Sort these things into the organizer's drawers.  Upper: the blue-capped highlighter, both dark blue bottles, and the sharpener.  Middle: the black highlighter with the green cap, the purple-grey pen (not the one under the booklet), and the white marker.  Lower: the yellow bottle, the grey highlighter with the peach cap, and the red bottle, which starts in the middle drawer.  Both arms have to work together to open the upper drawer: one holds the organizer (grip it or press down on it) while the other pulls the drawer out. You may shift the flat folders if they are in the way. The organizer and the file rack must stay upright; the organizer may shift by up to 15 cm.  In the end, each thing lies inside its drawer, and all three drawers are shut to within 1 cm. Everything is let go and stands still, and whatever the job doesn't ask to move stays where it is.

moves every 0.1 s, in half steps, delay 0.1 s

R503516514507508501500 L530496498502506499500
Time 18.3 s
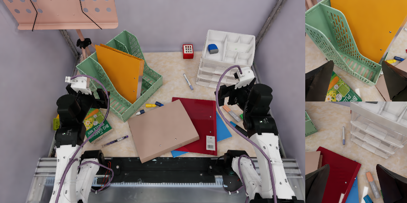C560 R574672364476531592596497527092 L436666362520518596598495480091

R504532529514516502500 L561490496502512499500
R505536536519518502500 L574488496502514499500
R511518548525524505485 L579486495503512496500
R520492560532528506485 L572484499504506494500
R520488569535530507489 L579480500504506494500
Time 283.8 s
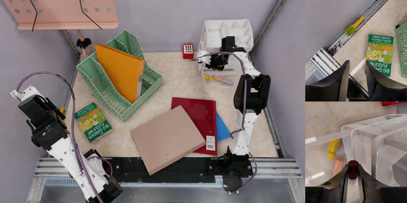C560 R578711426467583546518458589020 L394664330443558558572500570030

R497496504
R497494504
R496496502
R497496504
R499496503
R496496502
R498496501
R499496503
R499496503
R499496503
R499496503
R499496503
R499496503
R500498482498500501490
R500500462496500500490
R510514436485498501490
R522526412474498502490
R527534412468498503490
R530560410459498503490
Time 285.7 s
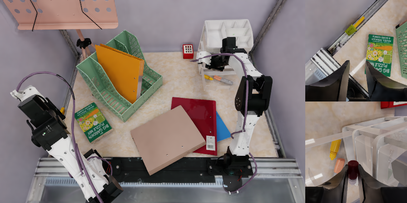C560 R577710424465581546517457589020 L394664330443558558572500570030

R537576414454500503490
R536584416452500502490
R529580425456500502490
R522584433458500501490
R517578442461502502490
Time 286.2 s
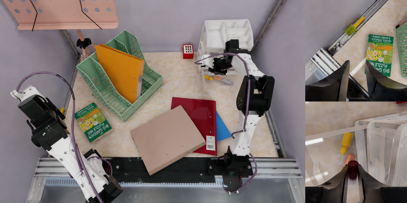C560 R580714418463585538516465593020 L394664330443558558572500570030

R515572447465502502490
R516566449467504501490
R517560451469504500490
R518558452469504500490
R518560452469504500490
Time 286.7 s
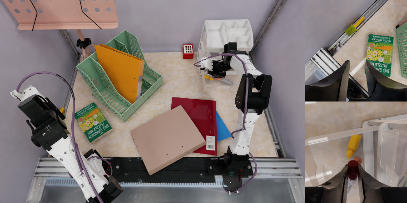C560 R579720417462586533515471594020 L394664330443558558572500570030

R518562452469504500490
R517554451470504499490
R518546452473504500490
R518540452473504500490
R518540452473504500490
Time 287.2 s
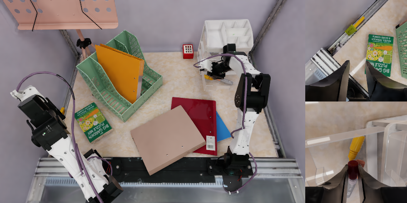C560 R579723417462587531515473595020 L394664330443558558572500570030

R518540452473504500490
R518540452473504500490
R517536455475504499490
R511526461479502499490
R503512471487500500490
R499504480493500499490
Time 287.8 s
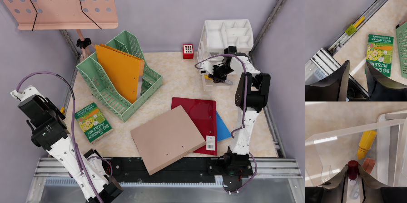C560 R582727413462589524517481597020 L394664330443558558572500570030

R499500489
R500500496
hold
hold
hold
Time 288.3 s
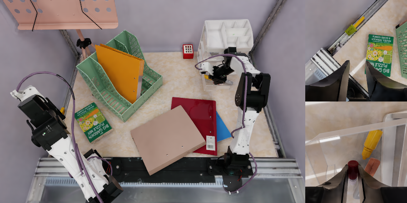C560 R582728411462590522517484597020 L394664330443558558572500570030

R501500497499500498514
R501500497499500498514
R501500497499500498512
R501500497
hold
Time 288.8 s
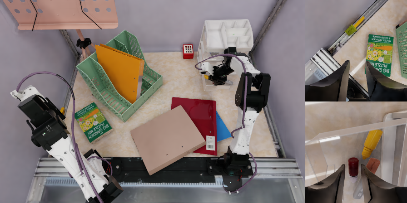C560 R582728411462590522517484597033 L394664330443558558572500570030

hold
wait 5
R500474500504500500500
R502448499511500499500
R506420499513502500500
R509394500518504500500
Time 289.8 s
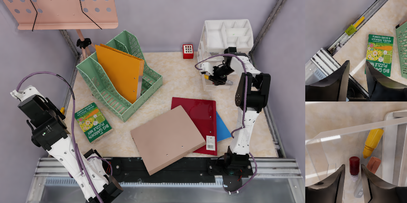C560 R582726411463590522517484597033 L394664330443558558572500570030

R517374494522506500500
R528364488522510500500
R541396466525510501500
R549436443523510502500
R540476443517508502500
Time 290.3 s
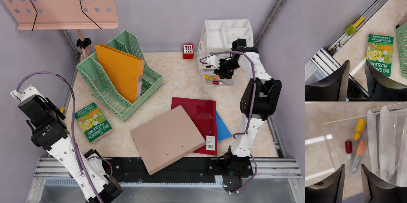C560 R586707407465587533520472594033 L394664330443558558572500570030

R536506452515504503500
R530518467517500502500
R532530457518498504500
R526514471520498503500
R527512482524498503500
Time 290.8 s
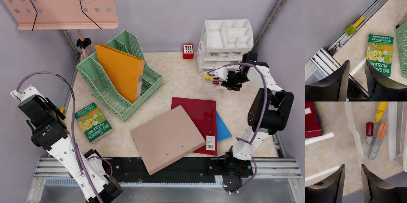C560 R593712391467588535524472593033 L394664330443558558572500570030

R528518488524498503500
R533538476522498504500
R527530486520498503500
R527536504520496503500
R524542521521494502500
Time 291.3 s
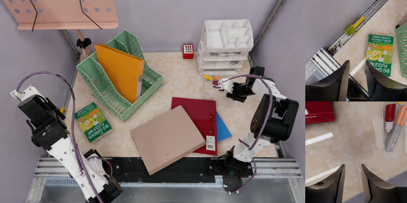C560 R599720382467586539526469591033 L394664330443558558572500570030

R527552522520494503500
R516546526513494504500
R501530533512494505500
R493510564512494505500
R494500589512496505500
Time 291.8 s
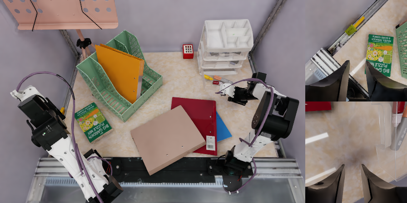C560 R603727383468584543525464590033 L394664330443558558572500570030

R493498582510496506500
R494490598510498506500
R496488601510500506500
R496490588507500505500
R493496587504500507500
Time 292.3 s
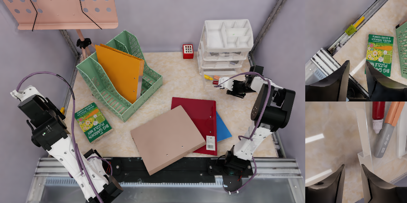C560 R604728395467583544523461589033 L394664330443558558572500570030

R492494590503500505500
R495492581505500504500
R495492586506500504500
R495492577506500504500
R495492581506500504500
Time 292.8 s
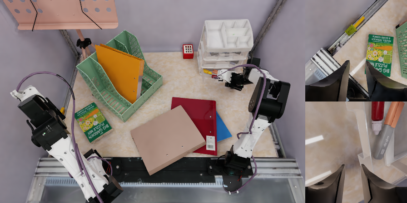C560 R604728407465583543523463590032 L394664330443558558572500570030

R495494568507500501500
R494494559505502502500
R495494552
R497494555505502502500
R496496554507500501500
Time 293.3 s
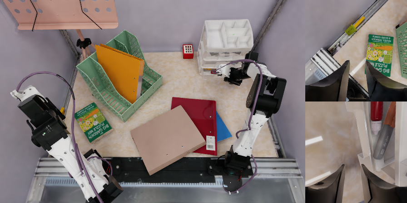C560 R604728415465583543524463590032 L394664330443558558572500570030

R496496549507500501500
R497494547507500501500
R497496547505500502500
R497496547505502502500
R497496542507502501500
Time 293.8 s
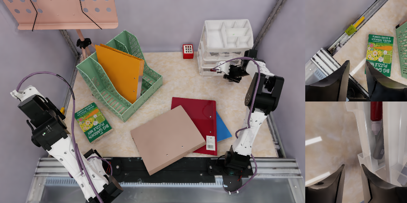C560 R604728419465583543524463590032 L394664330443558558572500570030

R495496534507502501500
R495496530507500501500
R497496529507500501500
R497496529507500501500
R497496529507500501500
R495496525
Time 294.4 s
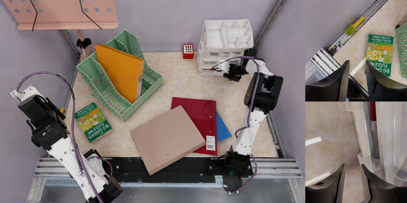C560 R604728421465583544524463590032 L394664330443558558572500570030

R496496518
R496496513
R498496510
R499498507
R500496504
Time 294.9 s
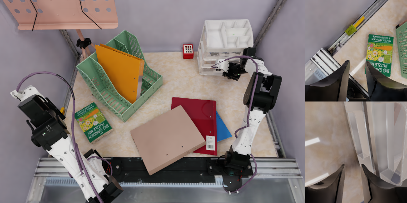C560 R604728423465582545524461589032 L394664330443558558572500570030

hold
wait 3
R501494472497506504500
R503488445497512508500
R494470422500522518500
R485444406504532525500
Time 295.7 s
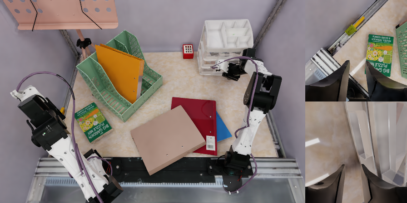C560 R603729421465582545526462589032 L394664330443558558572500570030

R477406415513540529516
R468388424520544530516
R462390430518546531523
R457400430516546535512
R464406440513546534509
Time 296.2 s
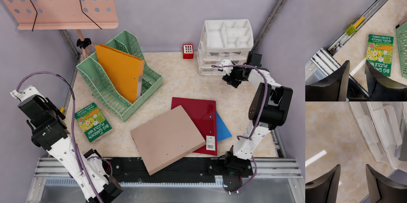C560 R598712407465572560550460577054 L394664330443558558572500570030

R463410445513544534500
R474440459507532526500
R487474471502522517500
R500508478496514509500
R502528477491510505500
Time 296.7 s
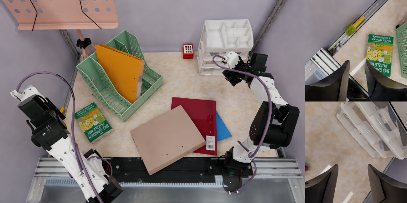C560 R592695402467559574568461562059 L394664330443558558572500570030

R503528476490508503500
R504526478491506500500
R504520482493506499500
R505508488496504497500
R505498493
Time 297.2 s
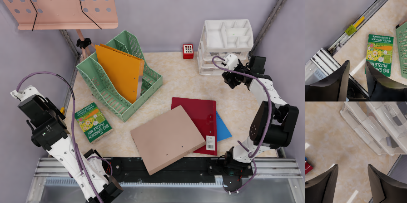C560 R592699400467561572571466562059 L394664330443558558572500570030

R504494495
R503496496
hold
R502504499
R499506498
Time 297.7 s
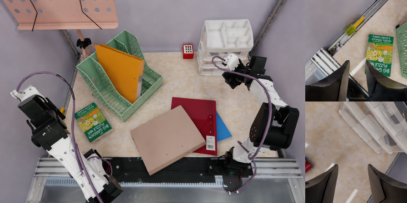C560 R592698399469561573571465560059 L394664330443558558572500570030

R501506497
R500504500
R500504500
R500504500
hold
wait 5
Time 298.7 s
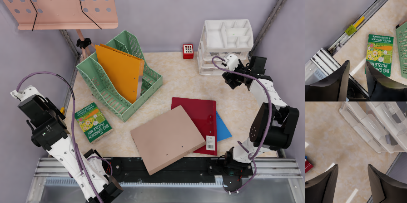C560 R592698399469562572571465561059 L394664330443558558572500570030

hold
hold
hold
hold
hold
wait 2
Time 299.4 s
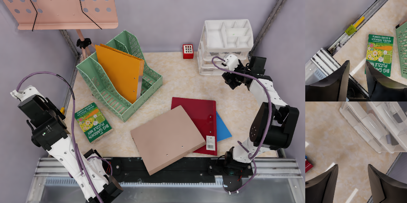C560 R592699399468562572571465561059 L394664330443558558572500570030

done
